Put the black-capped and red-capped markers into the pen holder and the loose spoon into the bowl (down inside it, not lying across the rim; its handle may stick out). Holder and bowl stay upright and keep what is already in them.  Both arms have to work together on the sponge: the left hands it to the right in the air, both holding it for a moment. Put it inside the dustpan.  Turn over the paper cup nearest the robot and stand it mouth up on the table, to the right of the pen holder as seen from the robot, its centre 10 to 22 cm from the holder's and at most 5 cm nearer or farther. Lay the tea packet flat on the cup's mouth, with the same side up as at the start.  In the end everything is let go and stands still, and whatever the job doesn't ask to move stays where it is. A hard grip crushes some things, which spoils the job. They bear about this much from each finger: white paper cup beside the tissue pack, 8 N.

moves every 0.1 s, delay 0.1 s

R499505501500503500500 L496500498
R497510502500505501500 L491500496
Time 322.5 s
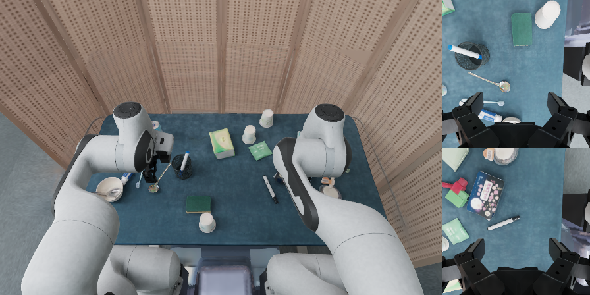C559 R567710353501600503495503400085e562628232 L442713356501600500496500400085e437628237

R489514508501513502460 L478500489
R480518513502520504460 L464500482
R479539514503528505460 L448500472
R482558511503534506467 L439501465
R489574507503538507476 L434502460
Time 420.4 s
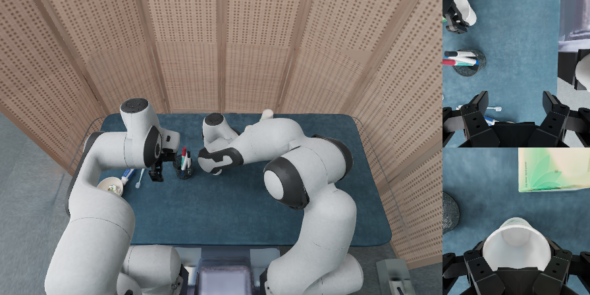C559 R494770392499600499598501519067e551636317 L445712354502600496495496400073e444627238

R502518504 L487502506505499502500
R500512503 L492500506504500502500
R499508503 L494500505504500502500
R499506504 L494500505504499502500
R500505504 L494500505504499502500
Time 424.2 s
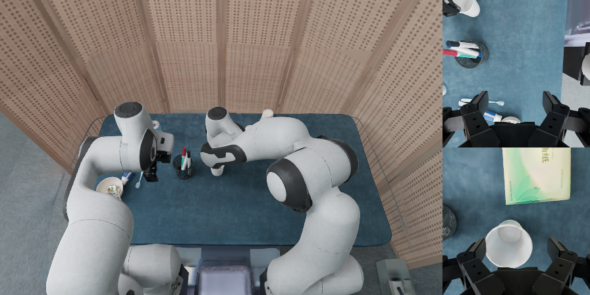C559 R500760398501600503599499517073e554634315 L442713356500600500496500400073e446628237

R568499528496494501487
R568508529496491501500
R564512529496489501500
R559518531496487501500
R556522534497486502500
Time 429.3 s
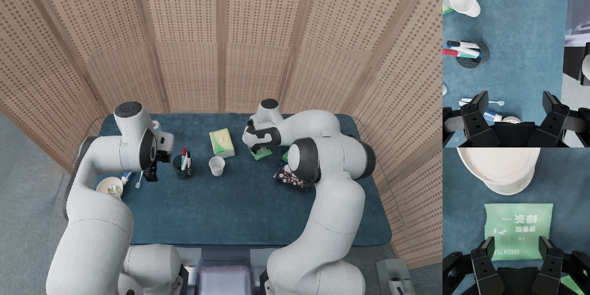C559 R548782419501600498590499543060e570648330 L442713356500600500496500400073e446628237

R497514508
R497513509
R497512509
R497511509
R497511509
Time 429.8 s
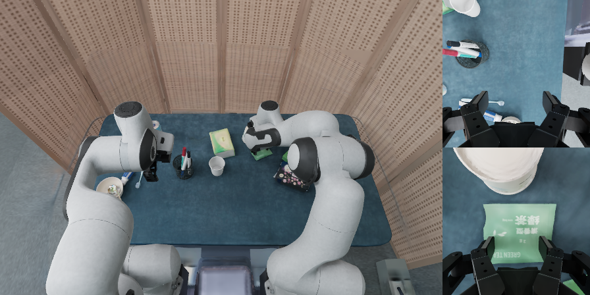C559 R548784419501600498590500544060e571648331 L442713356500600500496500400073e446628237

R497511509
R497510509
R497510509
R497509510
R497509510
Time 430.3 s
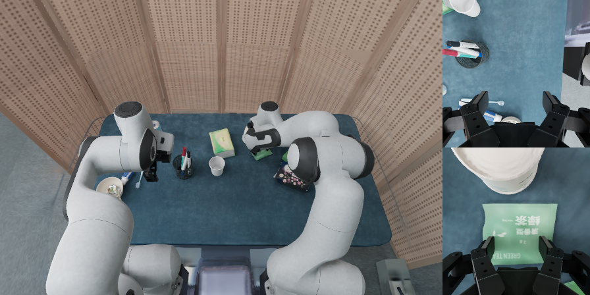C559 R548785419501600499590500544060e571649332 L442713356500600500496500400073e446628237

R497508509502500501460
R498506506501501501460
R500500500500500500460
R500500500500500500460
R500501497499500500462
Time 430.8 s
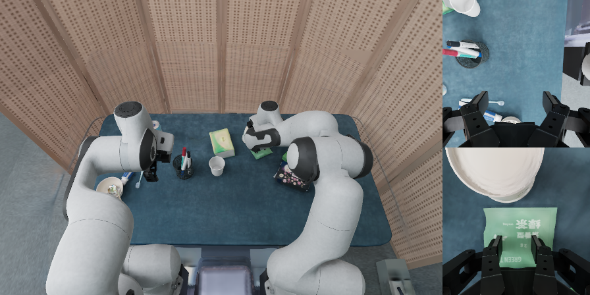C559 R548784422501600501590499544029e571650332 L442713356500600500496500400073e446628237

R499502495499500500471
R499502495499500500472
R499502495499500500472
R499502495
R499502495
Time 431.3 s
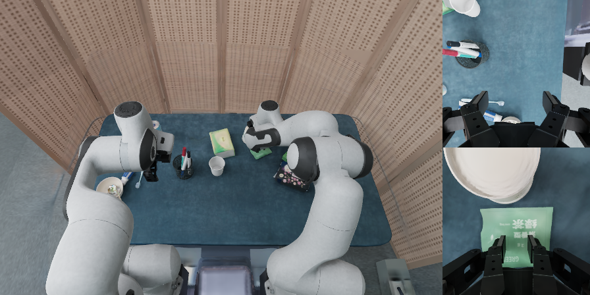C559 R548784422501600501590499544029e571649332 L442713356500600500496500400073e446628237

R499502495
R499502495
R499502495
R500498494
R502494494
R504481490
R506468487
R490453477
R473440469
R455434462
